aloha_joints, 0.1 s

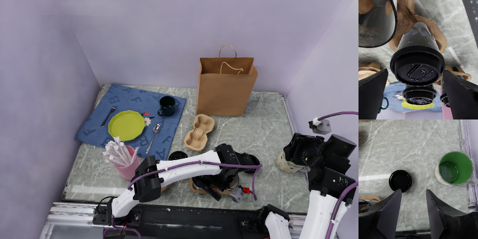R joints -25 48 67 -57 -18 -9, 216 -354 279, 82 -3 -57, -8 -100 -5, 40. L joints -73 125 119 -85 -1 53, 148 -64 125, 1 1 -100, -82 58 -1, 86. Camera -120 39 935, 56 3 -83, 5 -100 0
[-1.267, 2.175, 2.078, -1.483, -0.012, 0.920, 0.99, -0.435, 0.834, 1.174, -0.998, -0.315, -0.166, 0.45]

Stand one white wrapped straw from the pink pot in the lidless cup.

[-1.255, 2.023, 2.053, -1.452, 0.012, 0.855, 0.99, -0.236, 0.733, 1.090, -0.894, -0.275, -0.031, 0.46]
